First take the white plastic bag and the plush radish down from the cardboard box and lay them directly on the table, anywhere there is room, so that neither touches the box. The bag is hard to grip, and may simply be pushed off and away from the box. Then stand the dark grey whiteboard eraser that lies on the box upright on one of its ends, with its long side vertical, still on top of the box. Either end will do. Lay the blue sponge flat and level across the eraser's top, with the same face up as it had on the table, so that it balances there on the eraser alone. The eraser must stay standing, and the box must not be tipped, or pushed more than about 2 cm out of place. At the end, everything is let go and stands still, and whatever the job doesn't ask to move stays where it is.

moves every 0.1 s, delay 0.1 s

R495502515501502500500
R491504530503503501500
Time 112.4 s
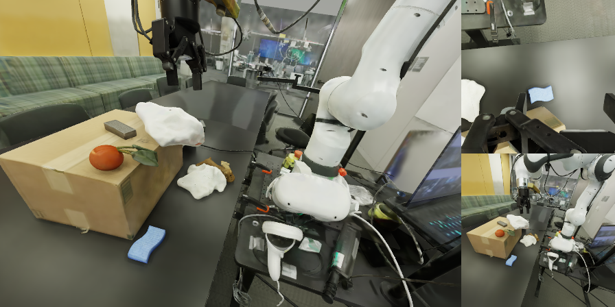C531 R482522348516594470461478411088e588434369

R483507554505506501500
R476509572507508502500
R471510583508509502500
R468510587508509502500
R467510588508508502500
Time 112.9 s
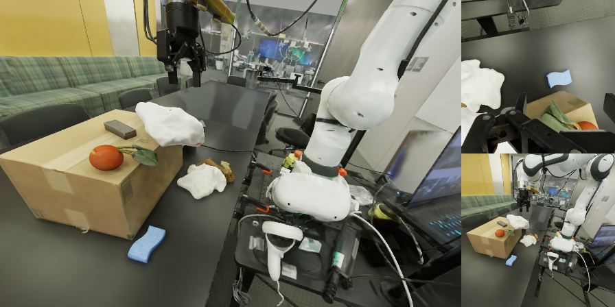C531 R476526372511596476452484414088e584435371

R466510587509508502500
R465510587509508502500
R465510587509508502500
R465510587509508502500
R465510588509508502500
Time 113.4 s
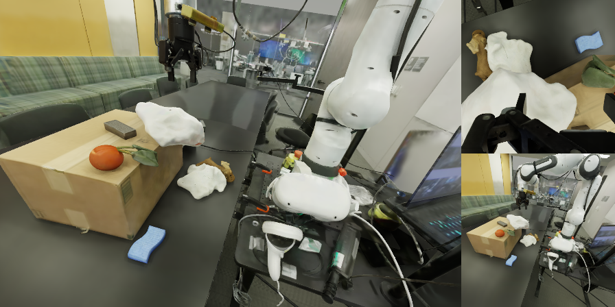C531 R467530401506599484442491419088e575436376

R465510589509508502500
R465510589509508501500
R465510590509508501500
R464510591509508501500
R464513591509509502500
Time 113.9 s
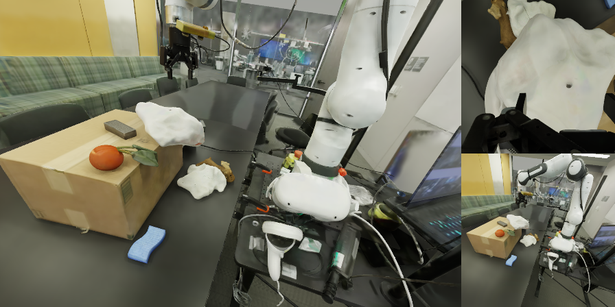C531 R457535436502600495432498427088e560442386

R464515591509509502500
R465523589509509501500
R465530588509508501500
R467543581509508501500
R469553576508507501500
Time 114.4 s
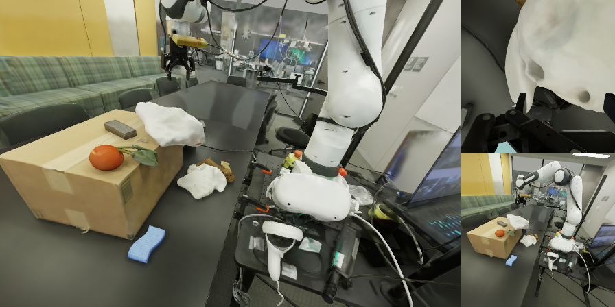C531 R448543464500600503425502434088e546452396

R473565564507506500500
R476572556506505500500
R478574547505505500500
R480573542505505501500
R482558535504504501500
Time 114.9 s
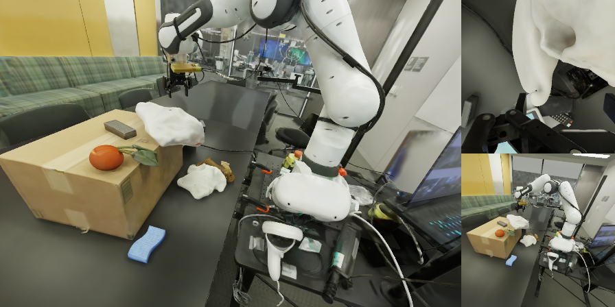C531 R442572485500600510421506439088e533471407

R484544529504503502500
R487522521503502502500
R489506514502502502500
R492496509
R493493507
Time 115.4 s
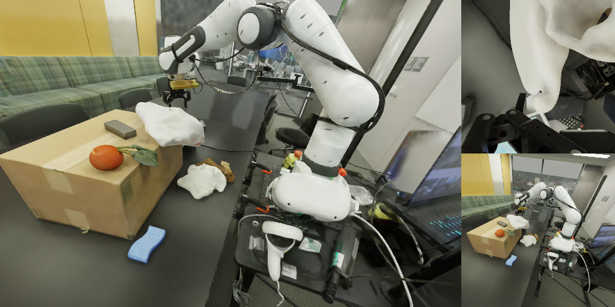C531 R440585490500599512420507440088e528482411

R495494506
R497496505
R498498504
R499500502
hold
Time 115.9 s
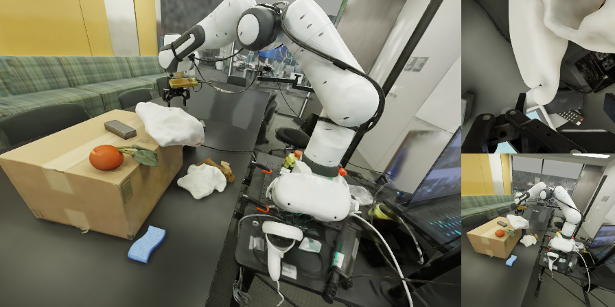C531 R438583492499599514419507442088e528482411

hold
hold
hold
hold
hold
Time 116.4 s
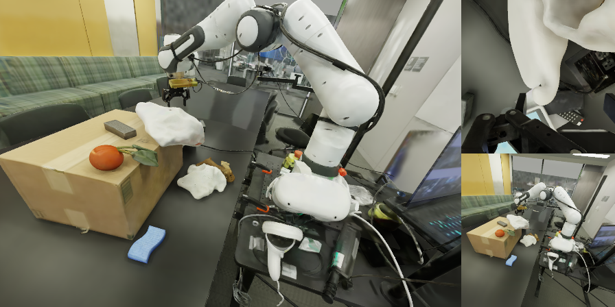C531 R438583492499599513419507442088e528483412

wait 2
R498500510
R495501520500498500500
R494512525
R492525527500497500500
R493539521500497500500
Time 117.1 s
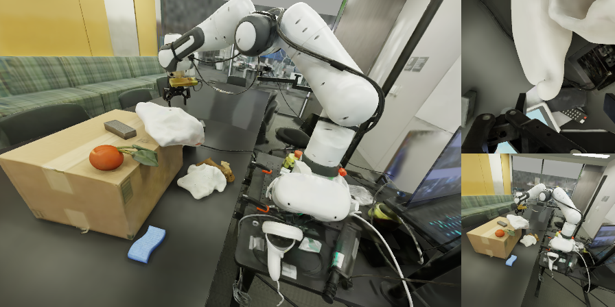C531 R438583496500599513419507442088e527487414

R492548515500497501500
R492552511500497501500
R491551510500497502500
R490546511501497503500
R489541511501497503500
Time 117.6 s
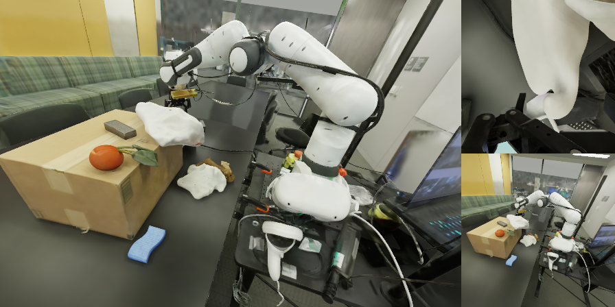C531 R439601500502599512419509442088e525501418

R490531510501497504500
R489524509501497504500
R490513508501497504500
R490506506501497504500
R492501505500498504460
